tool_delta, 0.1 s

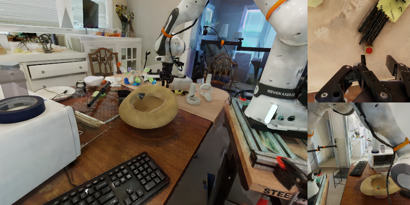R 107 343 1053, -1 100 0, 59 0 -81, 44. Camera 414, 3 42 91, 100 -7 0

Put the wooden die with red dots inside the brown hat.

R501490516500501499499
